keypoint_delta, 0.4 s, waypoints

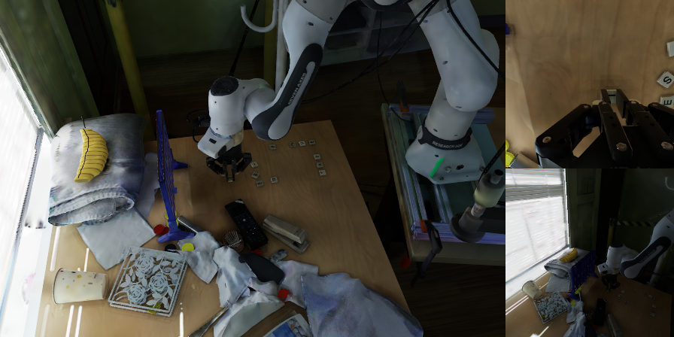R -69 991 808, 0 100 0, 99 0 14, 17. Camera 1020, 0 76 65, 100 0 0

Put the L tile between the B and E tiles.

R561475530521501514484500485
